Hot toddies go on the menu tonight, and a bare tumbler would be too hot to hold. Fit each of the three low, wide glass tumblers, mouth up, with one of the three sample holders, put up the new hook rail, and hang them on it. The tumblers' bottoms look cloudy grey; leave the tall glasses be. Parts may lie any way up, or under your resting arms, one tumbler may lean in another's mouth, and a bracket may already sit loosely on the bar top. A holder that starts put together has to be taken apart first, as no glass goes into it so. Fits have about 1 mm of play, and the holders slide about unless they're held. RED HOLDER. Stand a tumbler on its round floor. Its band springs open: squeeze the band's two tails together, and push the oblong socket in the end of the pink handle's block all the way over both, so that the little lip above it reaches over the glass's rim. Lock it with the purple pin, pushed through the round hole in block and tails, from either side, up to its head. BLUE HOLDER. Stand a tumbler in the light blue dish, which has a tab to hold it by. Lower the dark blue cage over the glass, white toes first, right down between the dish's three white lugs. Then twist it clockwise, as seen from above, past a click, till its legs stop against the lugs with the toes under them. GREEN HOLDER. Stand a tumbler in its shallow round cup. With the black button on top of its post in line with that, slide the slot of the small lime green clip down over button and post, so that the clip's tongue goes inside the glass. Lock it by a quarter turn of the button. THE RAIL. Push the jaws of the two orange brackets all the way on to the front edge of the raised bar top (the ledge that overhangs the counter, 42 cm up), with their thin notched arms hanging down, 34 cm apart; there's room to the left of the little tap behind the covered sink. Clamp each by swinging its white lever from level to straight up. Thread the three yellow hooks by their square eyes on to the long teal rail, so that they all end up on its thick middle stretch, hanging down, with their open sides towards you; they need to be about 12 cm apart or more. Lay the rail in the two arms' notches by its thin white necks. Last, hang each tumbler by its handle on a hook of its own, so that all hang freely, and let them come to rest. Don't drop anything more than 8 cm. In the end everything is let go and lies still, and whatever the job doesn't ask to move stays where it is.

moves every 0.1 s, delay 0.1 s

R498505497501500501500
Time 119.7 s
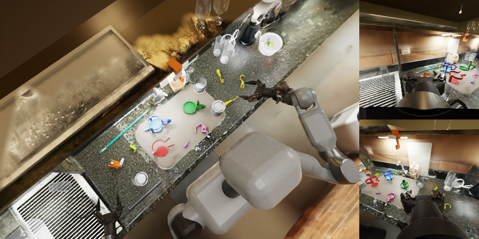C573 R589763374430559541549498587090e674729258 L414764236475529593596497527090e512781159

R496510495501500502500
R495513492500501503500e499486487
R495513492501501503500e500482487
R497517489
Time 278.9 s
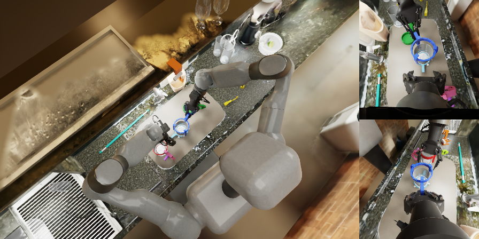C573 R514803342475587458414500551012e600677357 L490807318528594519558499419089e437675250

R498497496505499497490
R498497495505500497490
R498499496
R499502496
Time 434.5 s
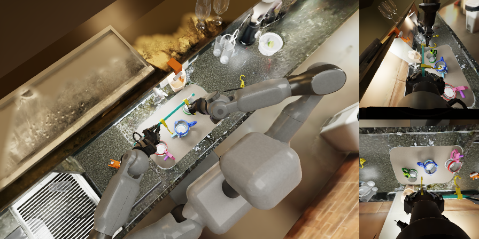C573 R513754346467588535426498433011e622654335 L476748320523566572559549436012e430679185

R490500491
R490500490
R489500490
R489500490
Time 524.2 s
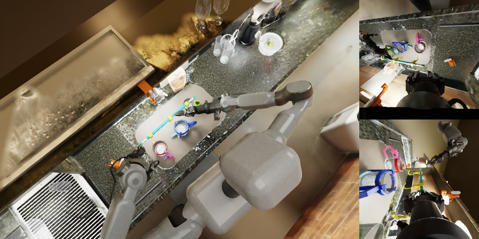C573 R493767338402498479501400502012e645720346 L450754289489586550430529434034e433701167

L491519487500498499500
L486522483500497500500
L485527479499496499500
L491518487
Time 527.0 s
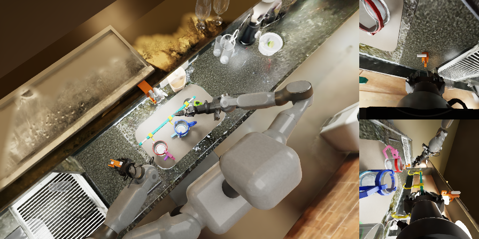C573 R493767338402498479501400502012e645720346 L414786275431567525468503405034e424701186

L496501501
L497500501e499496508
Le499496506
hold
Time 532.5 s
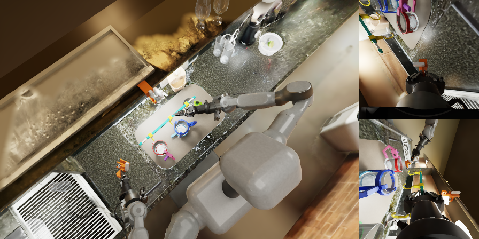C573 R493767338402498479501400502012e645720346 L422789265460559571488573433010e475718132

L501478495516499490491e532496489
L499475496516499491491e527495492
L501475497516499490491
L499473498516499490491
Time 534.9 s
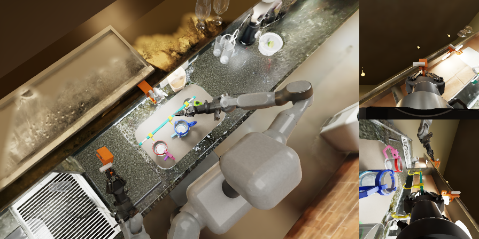C573 R493767338402498479501400502012e645720346 L422724269466453581566549557010e483731131

L491495512517501489491
L490496512516500489491
L491498511515501490491
L493499509513501492491
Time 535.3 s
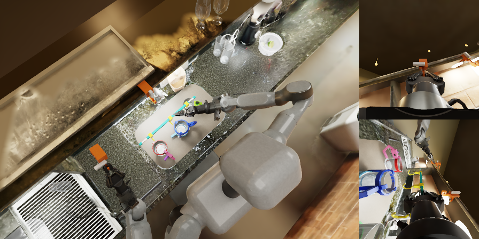C573 R493767338402498479501400502012e645720346 L418722273458440568572523565010e472739137

L493500508510500494491
L496500505505500496491e501520509
L497499504504500497491e506521507
L496499503505500497491
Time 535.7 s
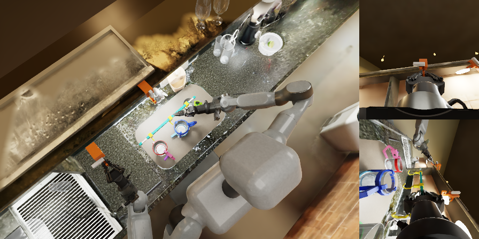C573 R493767338402498479501400502012e645720346 L416722275454437562574512567010e468747143

L496499504506500497491
L495500503506499496491
L496499503505500496491e510524510
L496499503505500497491e514526510
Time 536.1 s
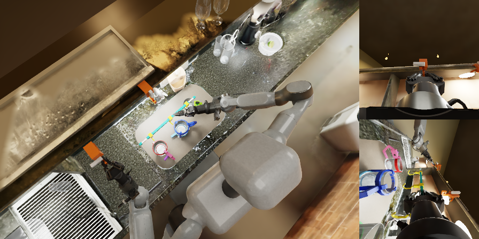C573 R493767338402498479501400502012e645720346 L415721277451435557574503567010e469754146

L496500501504499498491
hold
hold
hold
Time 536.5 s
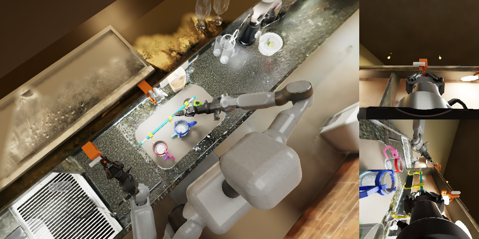C573 R493767338402498479501400502012e645720346 L414721277449433554574499567010e471759148

hold
L500501501498501499491
L500502501497501498491
L499499504e506505500
L495499507e507514506
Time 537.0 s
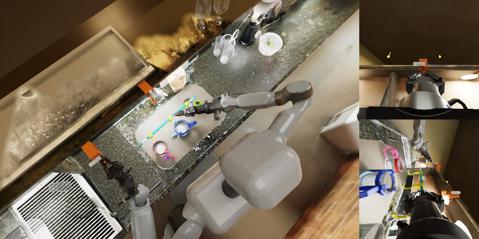C573 R493767338402498479501400502012e645720346 L414722279449436557574500567010e471759148

L491498506
L492500507
L494501506e506513508
L495501505e510515507
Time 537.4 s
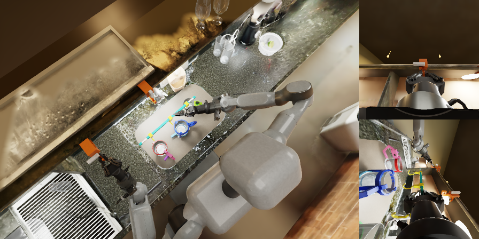C573 R493767338402498479501400502012e645720346 L411721281449436557575500567010e472763151

L494501502
L495500502
L496501503
L496501504e510513507
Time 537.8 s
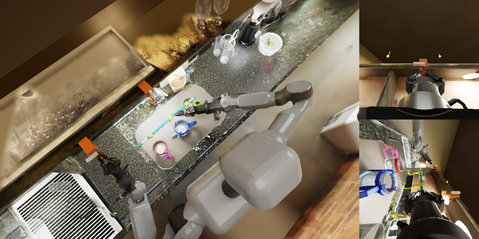C573 R493767338402498479501400502012e645720346 L409721282449435556574500567010e474767153

L496501504e513516509
L495501500
L497501500
hold
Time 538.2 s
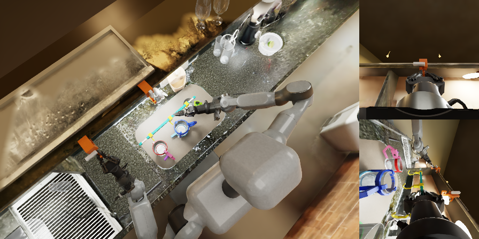C573 R493767338402498479501400502012e645720346 L409721283449435557574500567010e476771156

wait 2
L495501503
L492501507
L490501510
L490501510e503515515
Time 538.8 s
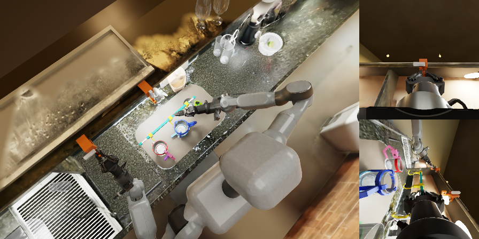C573 R493767338402498479501400502012e645720346 L406721286448435556574499567010e476773158

L494501506e510515512
L493501503
L492501505
L494501505
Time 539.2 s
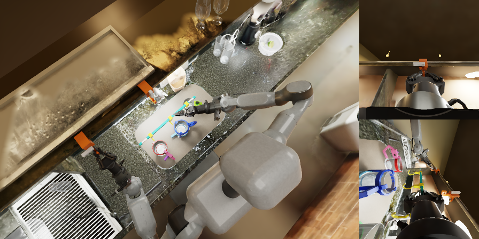C573 R493767338402498479501400502012e645720346 L404721288449435556574499567010e477777163

L496501504e508510509
L497502504e510512510
L496502501
L496503502
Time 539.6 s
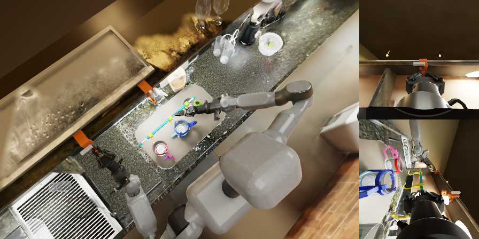C573 R493767338402498479501400502012e645720346 L403721290449435557574499567010e478780166

L496503503
L497503502e507507507
L497504503e509509508
L495504503
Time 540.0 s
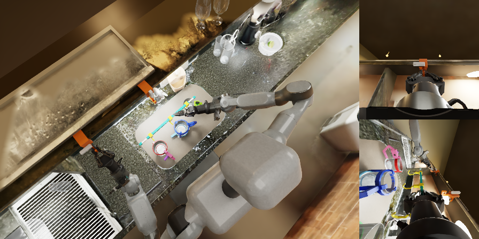C573 R493767338402498479501400502012e645720346 L402721290449435556575499567010e479781167

L495504503
L496504502
L497503501e503503502
L497503501e503503502
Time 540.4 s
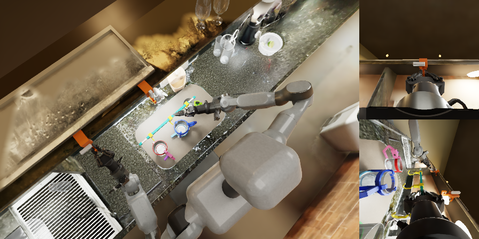C573 R493767338402498479501400502012e645720346 L402721291449435556575499567010e480782169

L497503501
L497503501
L497503501
L497503501
L497503501
L497503501
L497503501
L497503501
L497503501
L497503501
L498502501498499499527
L500501500498499499527
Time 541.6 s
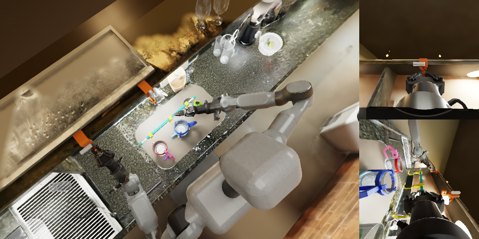C573 R493767338402498479501400502012e645720346 L401722291448436557574500567014e481783169

L502498499500500500522
L502498499501500500506
L508509491
L516519483
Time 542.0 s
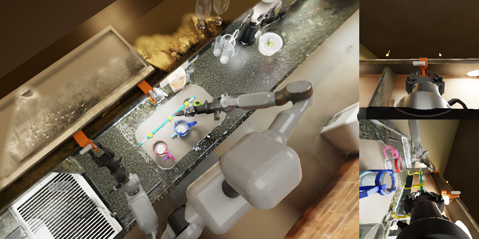C573 R493767338402498479501400502012e645720346 L403723290449435556574500567036e483783168

L511517487e525502491
L512515487e527502493
L516517481
L512515487
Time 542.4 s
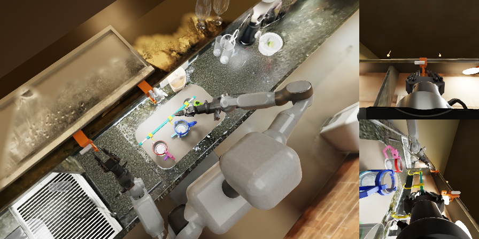C573 R493767338402498479501400502012e645720346 L408731283448436556574499567036e493782163

L514508485494499504500e524493485
L521505478490498508500e531486477
L521504474487497509500
L520498477486497510500
